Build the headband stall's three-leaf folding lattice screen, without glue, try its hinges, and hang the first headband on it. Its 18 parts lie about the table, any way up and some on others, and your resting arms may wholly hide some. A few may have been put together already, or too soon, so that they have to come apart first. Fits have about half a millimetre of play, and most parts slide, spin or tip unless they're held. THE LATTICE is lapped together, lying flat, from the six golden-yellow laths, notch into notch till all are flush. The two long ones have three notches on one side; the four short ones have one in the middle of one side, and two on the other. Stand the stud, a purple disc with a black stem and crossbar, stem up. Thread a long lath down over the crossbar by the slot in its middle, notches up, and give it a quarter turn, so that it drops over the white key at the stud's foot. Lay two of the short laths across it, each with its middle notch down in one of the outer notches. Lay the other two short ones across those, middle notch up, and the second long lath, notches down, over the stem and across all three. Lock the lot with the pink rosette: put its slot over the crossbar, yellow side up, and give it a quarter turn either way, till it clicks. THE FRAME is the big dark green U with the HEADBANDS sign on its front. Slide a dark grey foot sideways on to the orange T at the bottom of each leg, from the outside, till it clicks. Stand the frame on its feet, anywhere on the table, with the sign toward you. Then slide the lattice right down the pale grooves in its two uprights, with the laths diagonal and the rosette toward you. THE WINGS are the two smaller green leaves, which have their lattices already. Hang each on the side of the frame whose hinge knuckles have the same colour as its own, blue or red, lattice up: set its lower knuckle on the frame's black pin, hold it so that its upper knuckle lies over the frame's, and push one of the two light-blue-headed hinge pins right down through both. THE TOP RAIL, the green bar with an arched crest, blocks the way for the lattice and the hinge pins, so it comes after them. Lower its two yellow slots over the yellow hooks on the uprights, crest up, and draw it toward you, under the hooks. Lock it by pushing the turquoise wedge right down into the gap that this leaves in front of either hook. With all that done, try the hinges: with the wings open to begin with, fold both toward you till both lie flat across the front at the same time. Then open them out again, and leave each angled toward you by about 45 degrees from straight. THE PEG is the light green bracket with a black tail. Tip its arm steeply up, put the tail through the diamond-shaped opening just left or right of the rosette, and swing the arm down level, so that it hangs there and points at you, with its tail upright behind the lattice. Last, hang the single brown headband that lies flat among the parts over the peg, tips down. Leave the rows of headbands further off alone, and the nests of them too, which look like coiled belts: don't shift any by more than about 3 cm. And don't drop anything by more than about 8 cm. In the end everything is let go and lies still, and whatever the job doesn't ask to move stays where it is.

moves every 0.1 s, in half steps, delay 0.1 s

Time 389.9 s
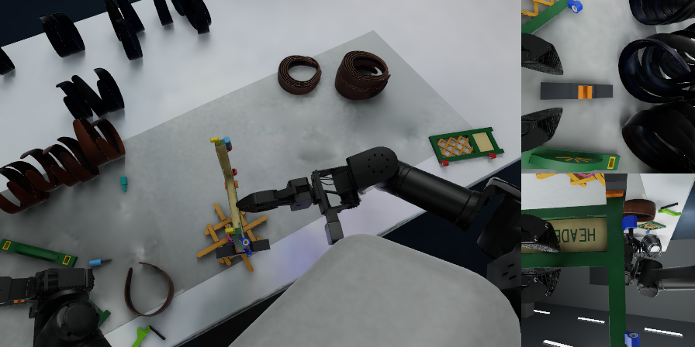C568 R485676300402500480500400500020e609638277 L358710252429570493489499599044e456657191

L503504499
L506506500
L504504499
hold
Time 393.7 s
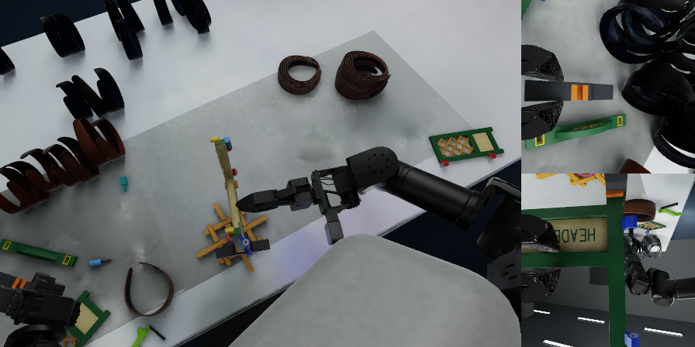C568 R485676300402500480500400500020e609638277 L362700257433571522530500595026e440648168

L551474529499538502490
L556480533500538500490
L559484536500540500490
L559488536499540502490
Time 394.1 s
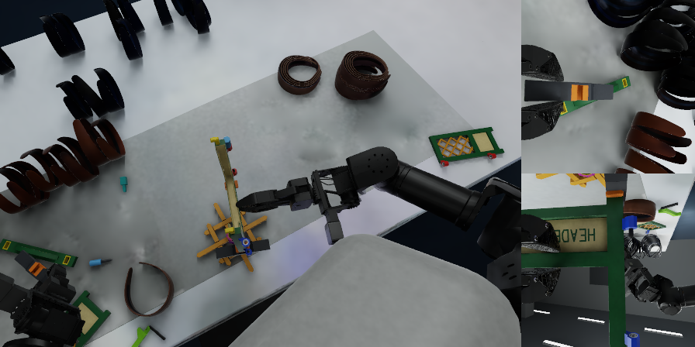C568 R485676300402500480500400500020e609638277 L373695264442571540556499583026e436643161

L559492536499540502490e481480487
L559492536497540501490e477480492
L557492538498540499490
L554492539499540502490
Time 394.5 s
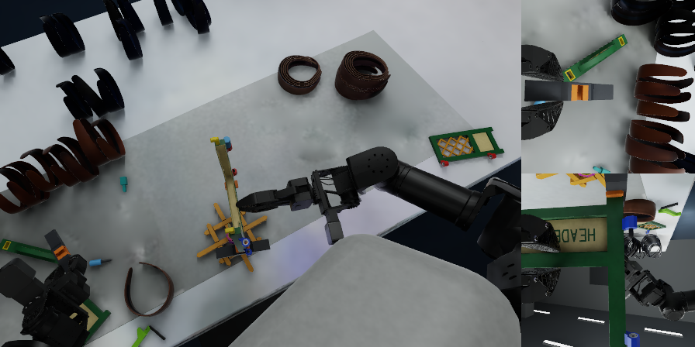C568 R485676300402500480500400500020e609638277 L385693272456571555577499564026e431639158

L552496538499538502490
L556498540500540500490
L551498540499540502490
L548498539499538502490
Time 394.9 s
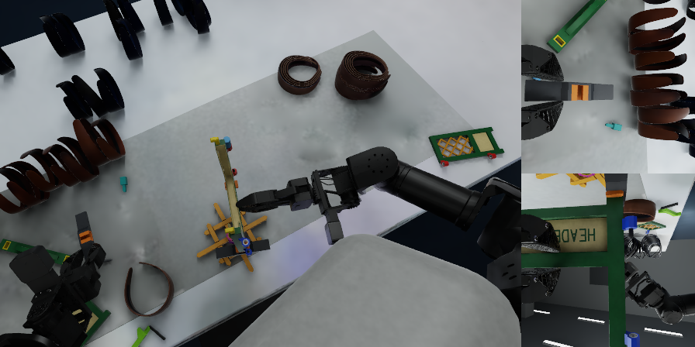C568 R485676300402500480500400500020e609638277 L397692280473570566592499539026e424633158

L548500539499540502490
L545500540499540502490
L545502540499538502490e471486534
L544504542499538502490e476492538
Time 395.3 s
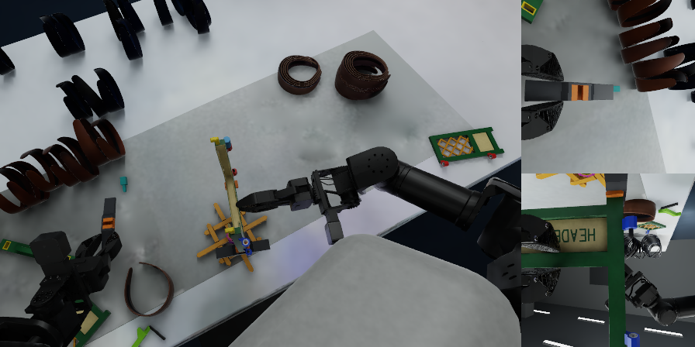C568 R485676300402500480500400500020e609638277 L407692288493570571599500511026e417628163

L547506541498538499490
L544504542500538500490
L544504544499538502490
L544506542499538502490
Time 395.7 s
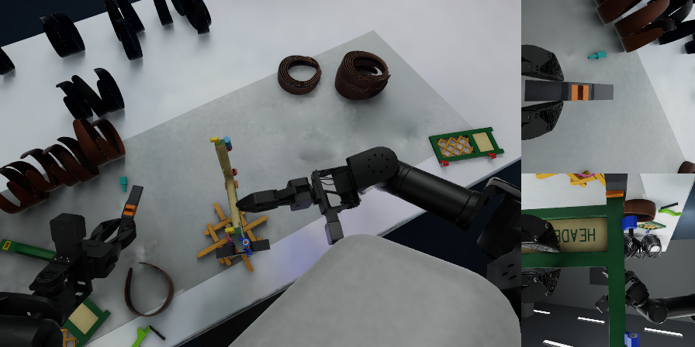C568 R485676300402500480500400500020e609638277 L417693297513570570598500482026e412627172

L546506544500538500490
L545508546500538500490
L545508546500538500490
L547508547500538500490
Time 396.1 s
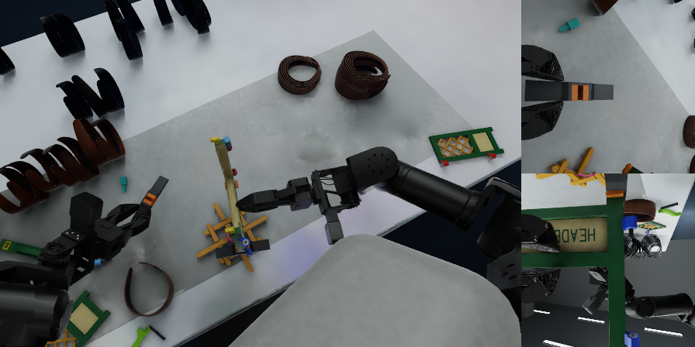C568 R485676300402500480500400500020e609638277 L427694305532570564589500455026e410627183

L547508547499538502490
L549508548499538502490
L549508548500538500490
L548510543500538500490
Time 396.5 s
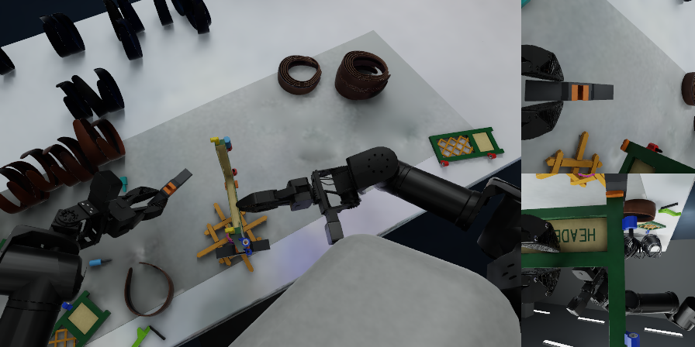C568 R485676300402500480500400500020e609638277 L437696314548571552573501432026e412629198

L549510541500538500490
L550508537500538500490
L552508534499538502490
L552508532499538502490e547498587
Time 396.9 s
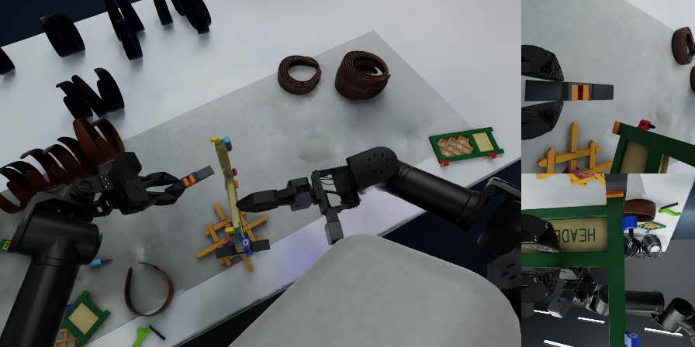C568 R485676300402500480500400500020e609638277 L447697321561571536550501414026e417629215

L556508527500538500490e553496588
L559506524500534500490
L533504514499520502490
L528504510500508500490
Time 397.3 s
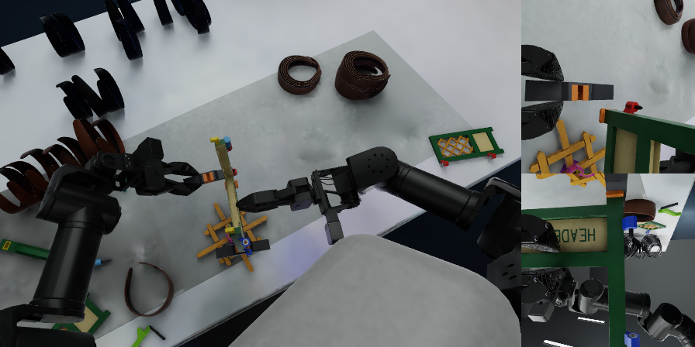C568 R485676300402500480500400500020e609638277 L459699326568571519526501404026e426628230

L528506506
L537504505
L531504503500502500490
L525504503
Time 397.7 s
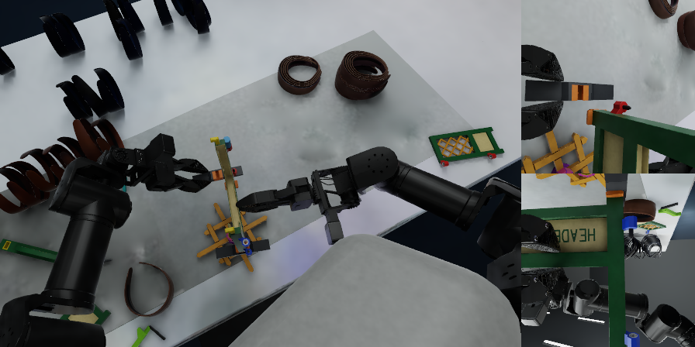C568 R485676300402500480500400500020e609638277 L464699327568571518524502403026e429628233

L520504503500502500490
L517502500
L515502501
L511504500
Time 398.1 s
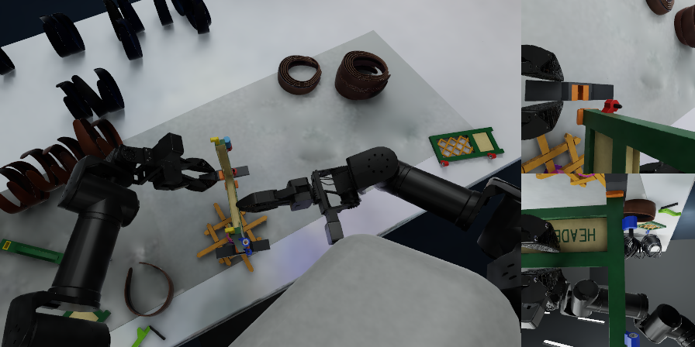C568 R485676300402500480500400500020e609638277 L468699328568571518523502403026e430628234

L511504500498502499490
L513502500
L510502502
hold
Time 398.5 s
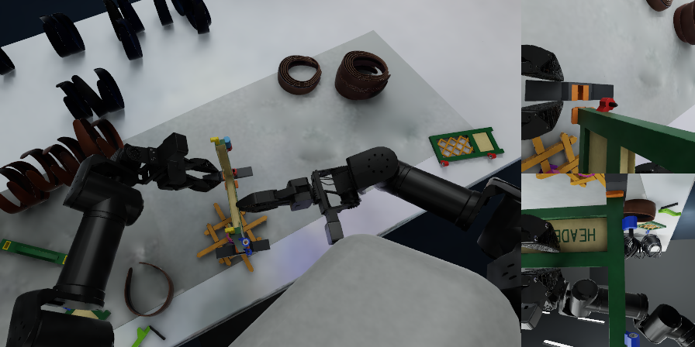C568 R485676300402500480500400500020e609638277 L471700328569571516522501403026e431629235

hold
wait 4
L504502495502502501490
L508504490
L503504491
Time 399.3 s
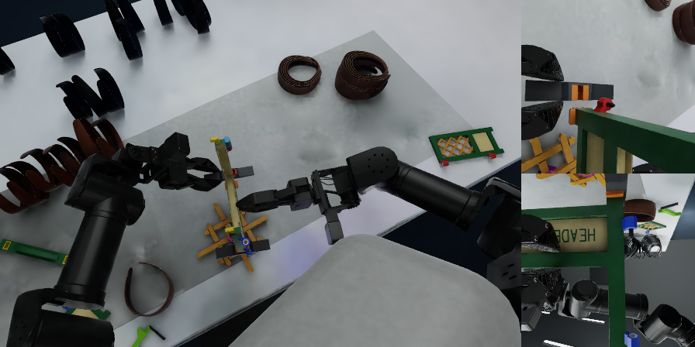C568 R485676300402500480500400500020e609638277 L471700328569571517522502402026e431629234

L500504489
L500502487
L500502487
L502502488
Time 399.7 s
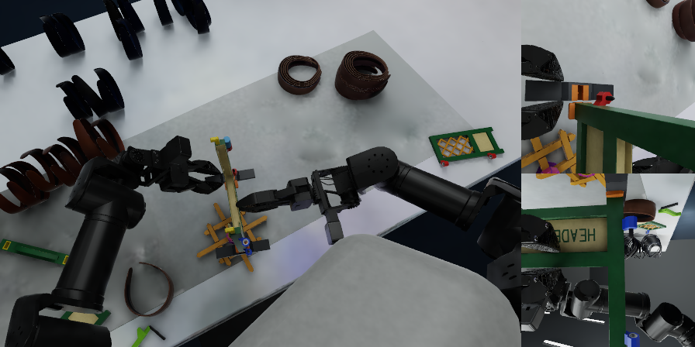C568 R485676300402500480500400500020e609638277 L472700326569571516521502402026e430630232

L502500488
L503500486
L502500490
L503502492
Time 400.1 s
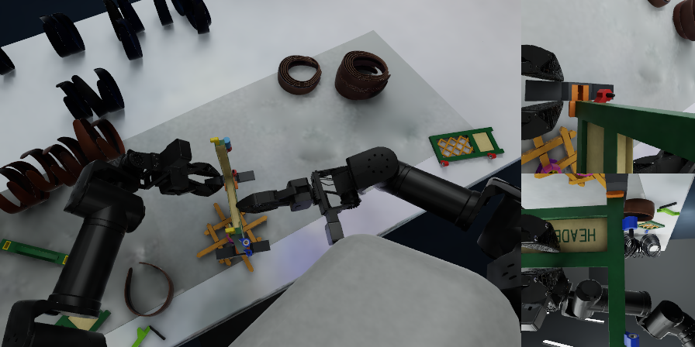C568 R485676300402499480500400500020e609638277 L472700325568571517522502402026e428630230

L504502495
L504500495
L504500495
L504500495
L504500495
L504500495
L503500497
L503500497
L503500497
L503500497
L503500497
L503500497
L503500497
L503500497
L503500497
L500502500
L497504501496500499490
L499502497
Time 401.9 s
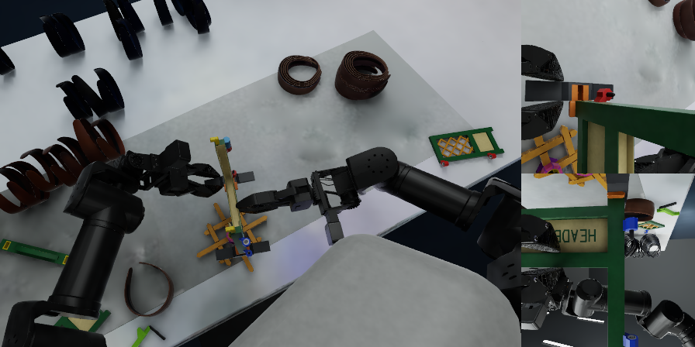C568 R485676300402500480500400500020e609638277 L472700324569571517522502402026e428630230

L500500494
L502500490
L503502486
L504502489
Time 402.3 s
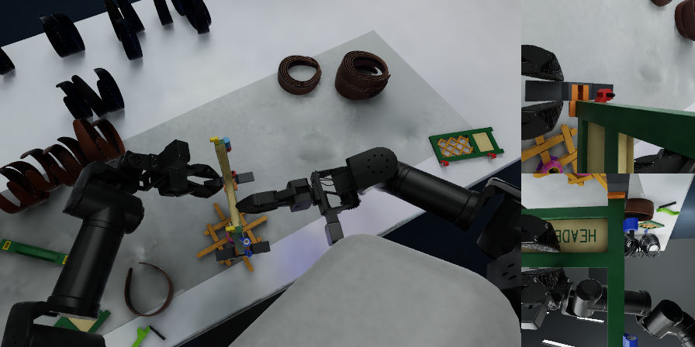C568 R485676299402499479501400501020e609638277 L471700324568571517523501403026e428630230

R501500504 L505502491
R500500506 L506500494
R500500506 L506500496
R499500508 L506500496
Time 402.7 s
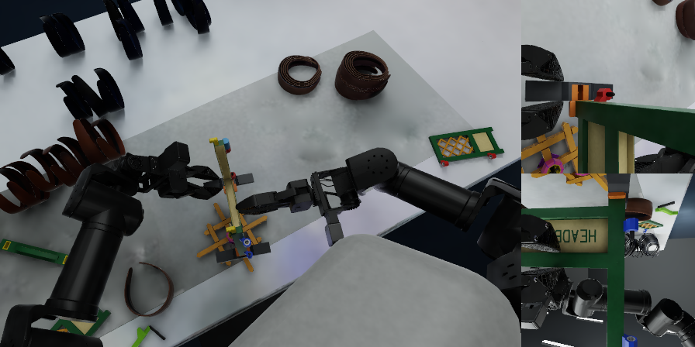C568 R485676299402499479501400501020e609638277 L471701323568571517523501403026e427631229

R499500508 L506500496
R499500508 L506500496
R499500508 L506500496
R499500508 L506500496
R499500508 L506500496
R499500508 L506500496
R499500508 L506500496
R499500508 L506500496
R499500508 L506500496
R499500508 L504500501
R499500508 L502500505
R499500508 L501500509
R500498506 L498500510
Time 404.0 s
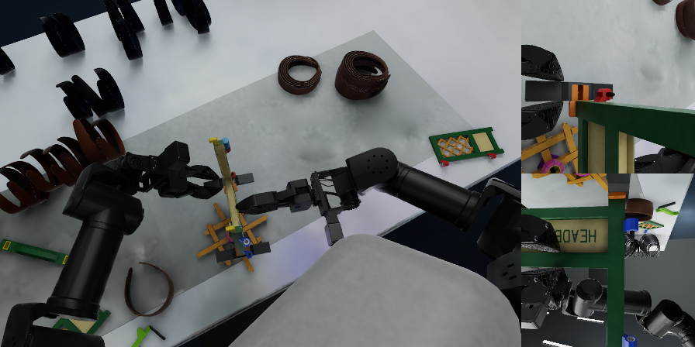C568 R485676299402499479500400501020e609638277 L471701323569571516522500403026e428631230

R501498504 L498500510
L497500509502498501490
L495500507
L496500505
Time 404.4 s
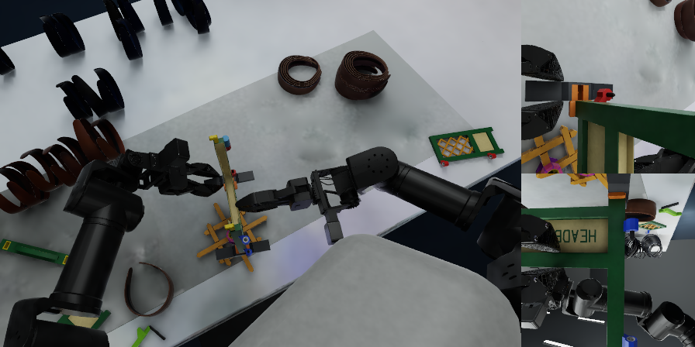C568 R485676300402500480500400500020e609638277 L471701325569571516522501403026e429630231

R501500496 L497502503
R501500496 L495502502
R501500496 L495500502
L497500503
L497502503
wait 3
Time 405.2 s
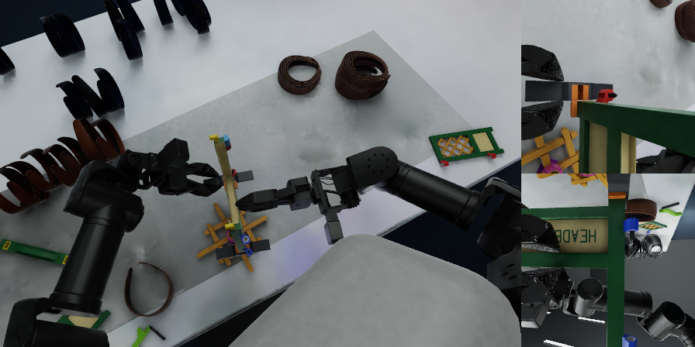C568 R485676301402500480500400500020e609638277 L471701325569571517523501403026e429630231

hold
hold
L502500501498502499490
L503502503
L503502503
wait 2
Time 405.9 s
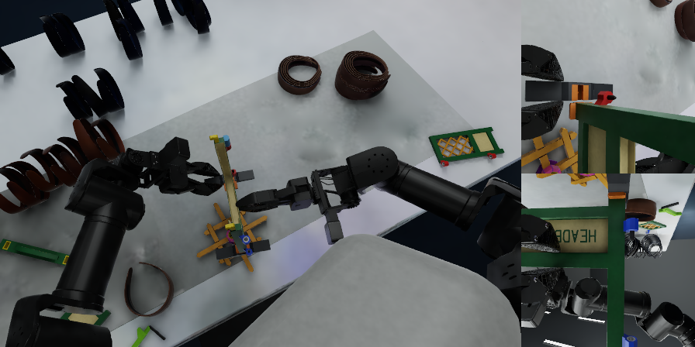C568 R485676300402500480500400500020e609638277 L471701326569571516522500402026e430630232

hold
L502500494
L503500491
L502502488
L500504487
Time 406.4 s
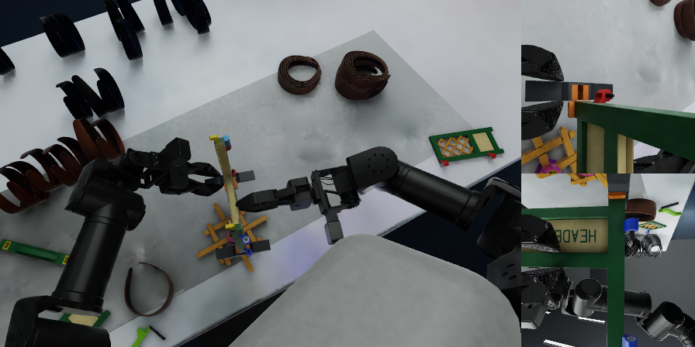C568 R485676300402500480500400500020e609638277 L472701325569571516522501402026e429630232

L502502488
L502502488
L502502490
L502502494
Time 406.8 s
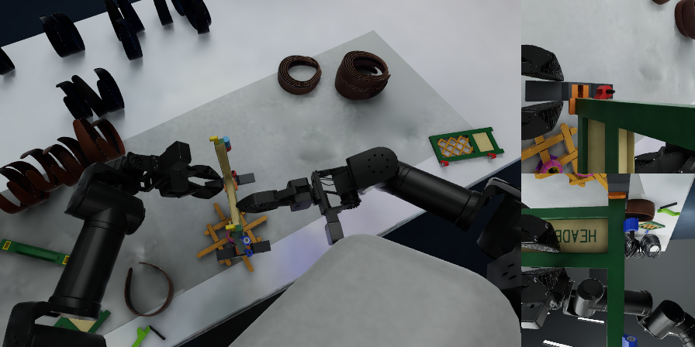C568 R485676300402500480500400501020e609638277 L472701323569571516522501402026e428631230

L501502496
L501502496
L501502496
L501502496
L501502496
L501502496
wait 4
L500498489498502499490
L500494483497500497490
L501496479
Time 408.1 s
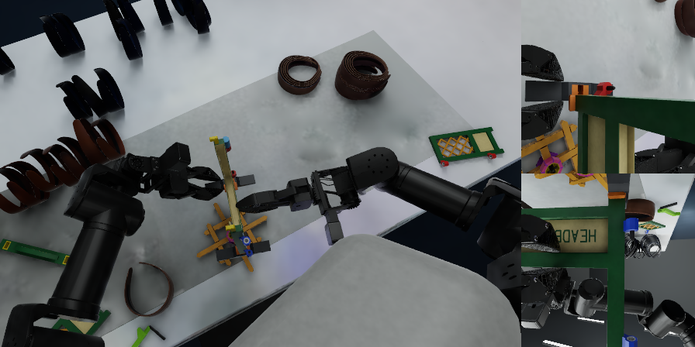C568 R485676300402500480500400500020e609638277 L472701321570570515522499402026e428631229

L498498487
L499498491499500502490
L498498495
L500500494
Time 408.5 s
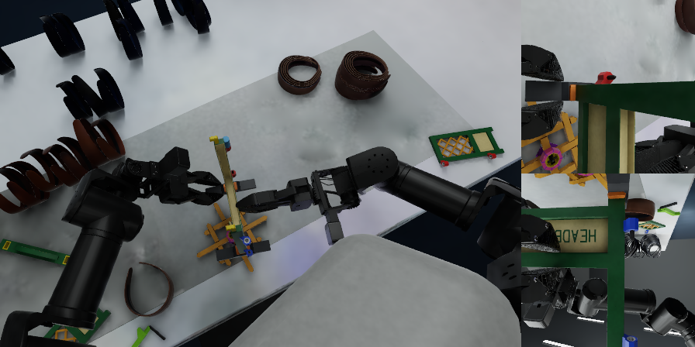C568 R485676300402499480500400500020e609638277 L473701319570570514522498402026e426632226

L502500490498500499490
L502500488
R499500504 L503500486
R500500506 L503500491
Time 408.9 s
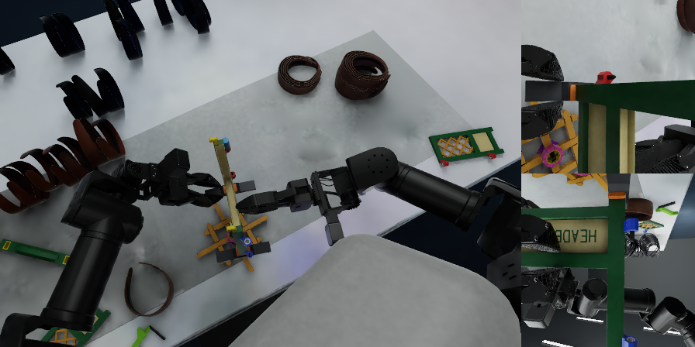C568 R485676299402499479501400501020e609638277 L472701317570570514523498403026e425632225

R500502506 L505500493
R499502508 L504498495
R499502508 L504498495
R501502509 L506498496
R501502509 L506498496
R501502509 L506498496
R501502509 L505498498
R501502509 L505498498
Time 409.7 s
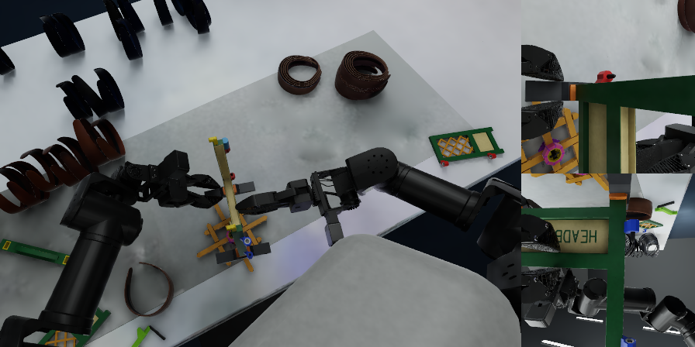C568 R485676299402499479501400501020e609638277 L472701317569570515523498403026e425632224

R501502509 L505498498
R501502509 L505498498
R501502509 L505498498
R501502509 L505498498
R501502509 L505498498
R501502509 L503500499
R501502509 L500500500
R501502509 L500498500498502499514
R499502508 L500498500498500499514
R499502508 L500498500498500499511
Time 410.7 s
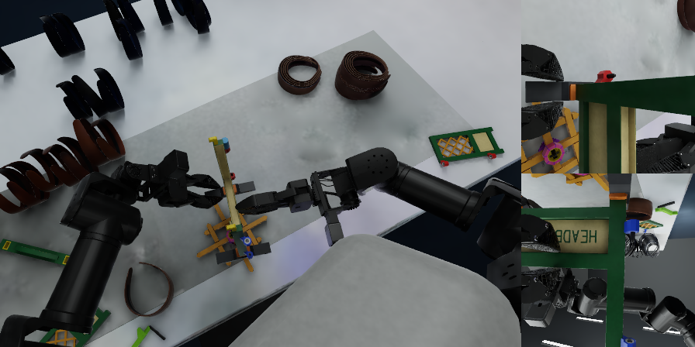C568 R485676299402499479501400501020e609638277 L472701316570570514522497403031e425632224

hold
hold
hold
hold
L484482498
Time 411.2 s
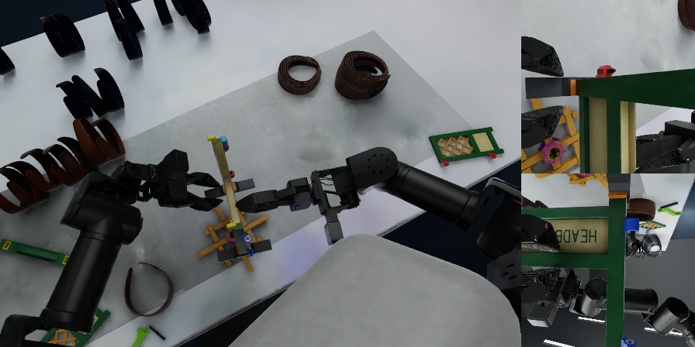C568 R485676300402499480500400500020e609638277 L472701316570570513522496403039e425632224

L468466495
L457456495
L456456499
R500496489 L453456500
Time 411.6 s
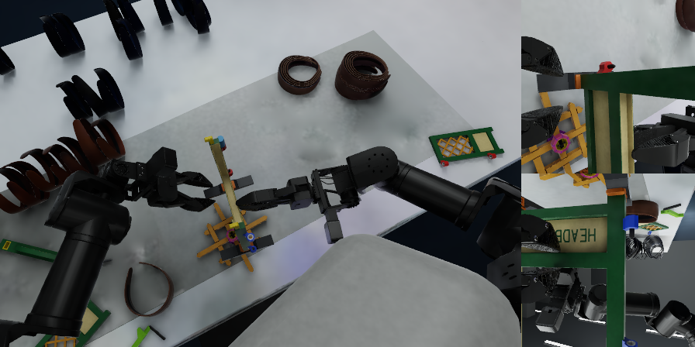C568 R485676301402500481500400500020e609638277 L467695314571570512521495402039e422630222

R501496492 L453454500
R501498492 L447472483
R499500496 L442488466
L437500456
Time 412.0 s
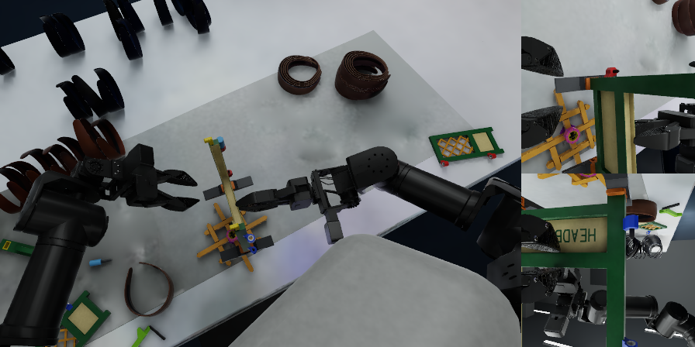C568 R485676301402500480500400500020e609638277 L458689311571570512521496402039e417626219

L440500455
L440500455
L440500455e484500456
L440500455e486500457
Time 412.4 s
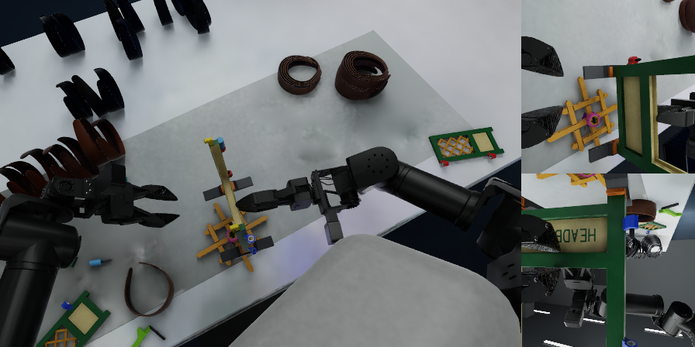C568 R485676300402500480500400500020e609638277 L446689302571570512521496402039e412625210

L441498457
L439498457
L437500456
L438502454
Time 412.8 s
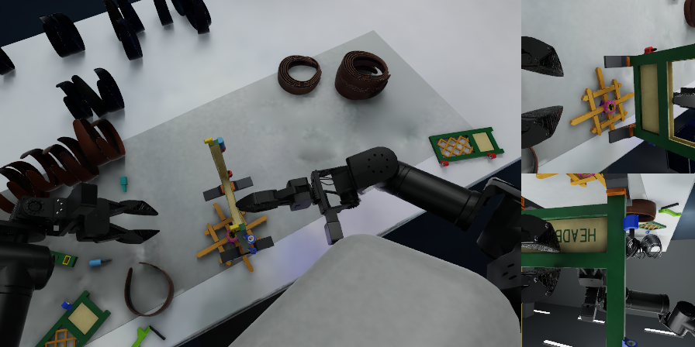C568 R485676300402500480500400500020e609638277 L435688292571570512521496402039e409624202

L438502454
L438502454
L437500456
L440502459
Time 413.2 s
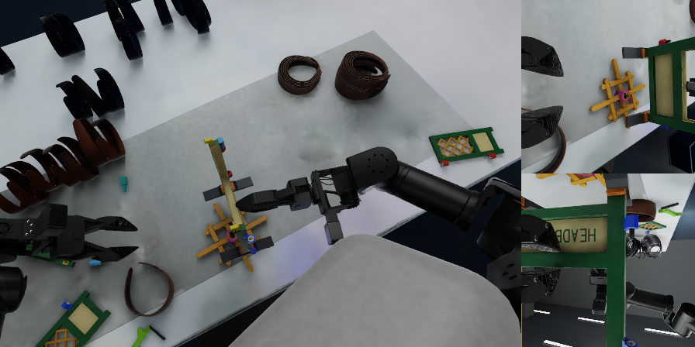C568 R485676300402500480500400500020e609638277 L424689282571570512521496402039e406621197

L460502475
L469500480
L471498479
L467500479
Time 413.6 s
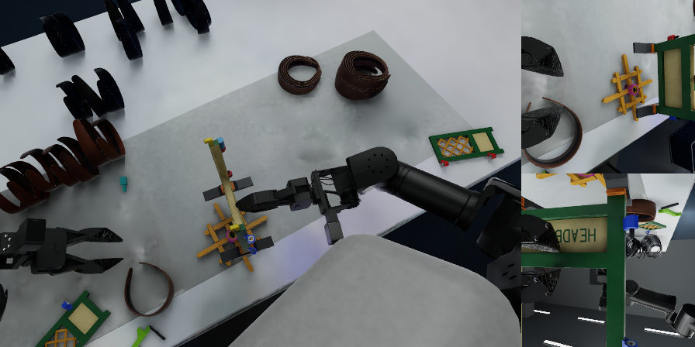C568 R485676300402500480500400500020e609638277 L417689276571570512521496402039e405620194

L474500484
L479500488
L483500489
L484500492
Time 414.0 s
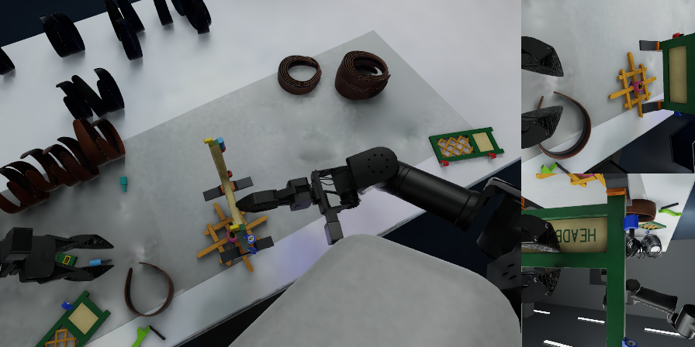C568 R485676300402500480500400500020e609638277 L413689273571570512521496402039e405619193

L485500495
L487500495
L489498496e492486497
L487498495e492484497
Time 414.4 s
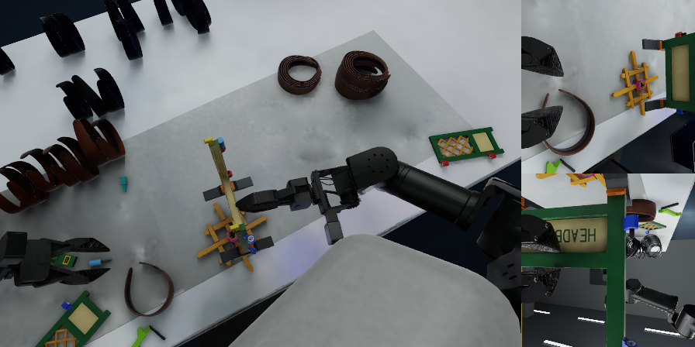C568 R485676300402500480500400500020e609638277 L411689271571569513521496402039e405619193

L487500495
L494500500
L495498502
L495498502
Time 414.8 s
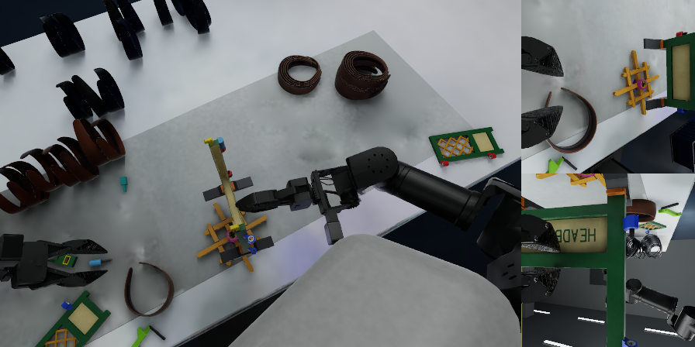C568 R485676300402500480500400500020e610638276 L410689270571570512522496402039e404617193

L497498503
hold
R494504511500516500490
R486508520500530500490
R486512516498536499490
R484512513498536499490
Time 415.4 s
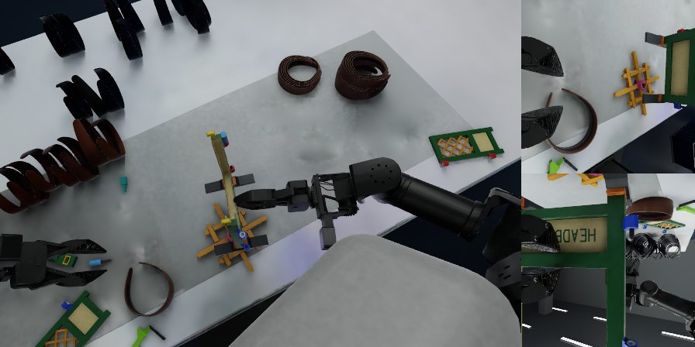C568 R483677304400500495500400500020e612639271 L409689271570570513522496403039e404617193

R484510513500534500490
R484510515501534498490
R483510517501536498490
R484510515500536500490
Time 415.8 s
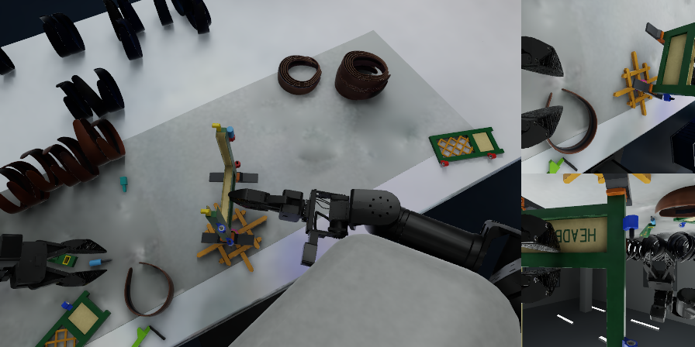C568 R480680309402501521499400499020e612644258 L409689271570570513522496403039e404617193

R482510515500536500490
R481510517500536500490
R482508515500534500490
R483510513500532500490
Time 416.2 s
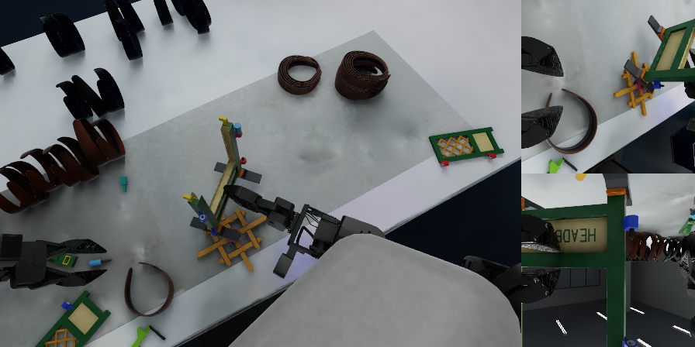C568 R477682314411501546499400499020e606650245 L409689271570570513522496403039e404617193

R487506506500520500490
R488510504501518498490
R491512514501524496490
R486510508501522498490
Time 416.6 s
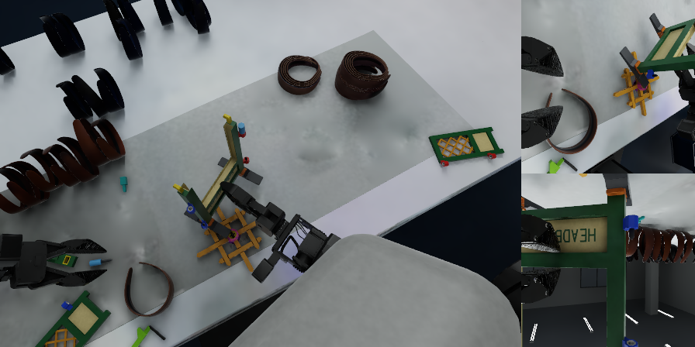C568 R475683317421501562499400499020e597654236 L409689271570570513522496403039e404617193

R486508503500520500490
R488508509501520498490e463508497
R487504506501518498490e468508507
R484500503503514499490
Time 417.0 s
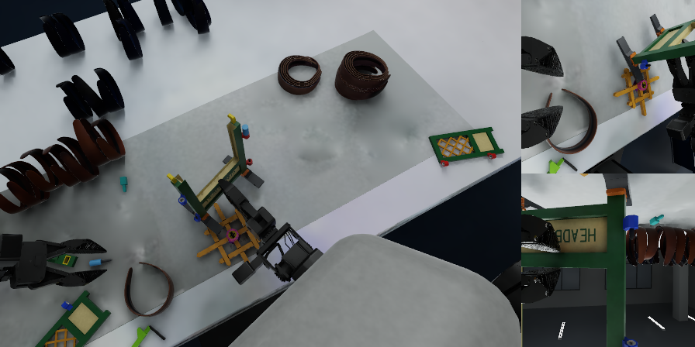C568 R473685319432501574498400500020e588656232 L409689271570570513522496403039e404617193

R486502503502512501490
R489502507503512499490e471506511
R493500508503512499490e476504519
R486496503503508499490
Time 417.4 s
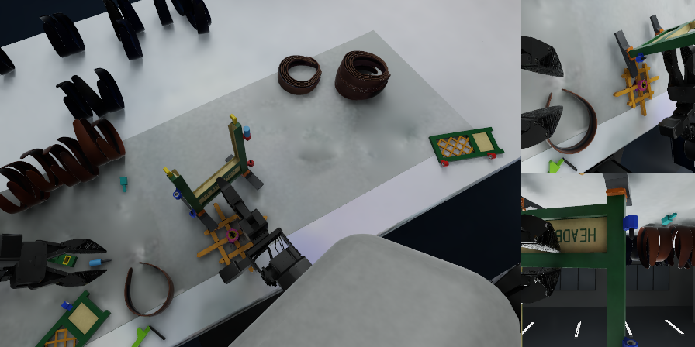C568 R472686321440502580498400500020e581657232 L409689271570570513522496403039e404617193

R487496502503508499490
R490496503503510499490
R493496502503508499490e484502526
R492496504503506499490e488504534
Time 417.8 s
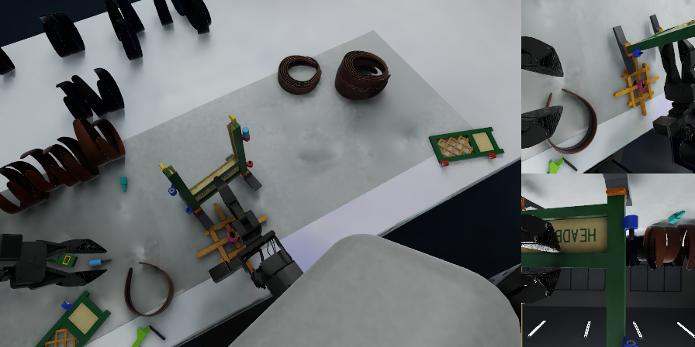C568 R471687322446502584498400501020e576657232 L409689271570570513522496403039e404617193

R487492502504504499490
R489494502504508499490
R492498504503510499490
R492496505503510499490e472500524
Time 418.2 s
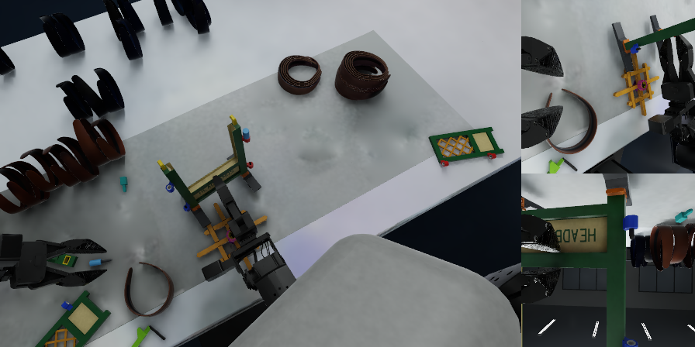C568 R470688323451502587497400501020e572658236 L409689271570570513522496403039e404617193

R493494508503510499490e474500531
R483488505504506499490
R489490502504504499490
R494494500
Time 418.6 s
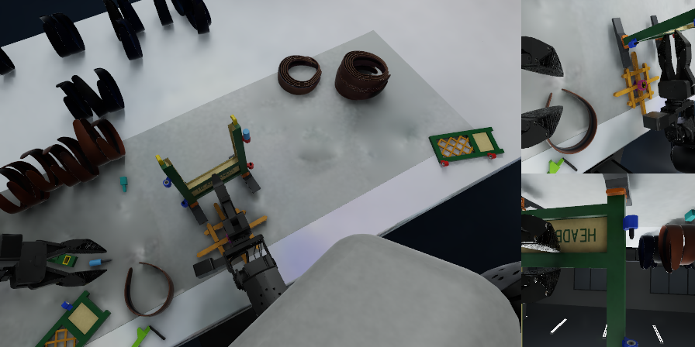C568 R469688324457502590497400501020e566657238 L409689271570570513522496403039e404617193

R498494499
R498492499
R498492499
R498492499
R498492499
